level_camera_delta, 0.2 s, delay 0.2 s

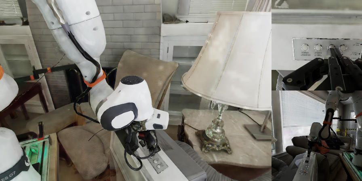R 52 516 453, 20 98 8, -45 2 89, 0. Camera 793, -1 46 89, 100 2 0

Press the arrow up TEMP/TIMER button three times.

R495498494499500501499
